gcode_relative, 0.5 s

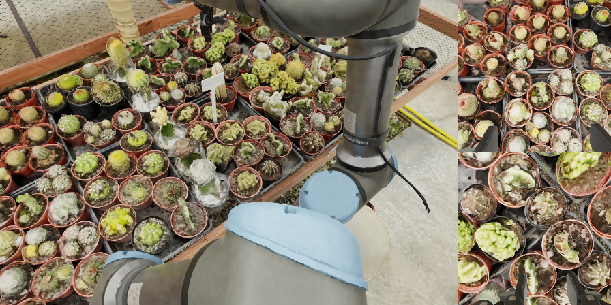R 662 -398 231, 8 -6 -99, -76 64 -10, 42. L 375 336 449, 48 1 -88, 0 -100 -1, 88. Camera -74 52 789, 45 -33 -83, -59 -81 0

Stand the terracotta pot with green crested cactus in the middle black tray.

T1 G91 G1 X136.9 Y70.6 Z-22.5 A-1.2 B-1.0 C12.1 S42.2
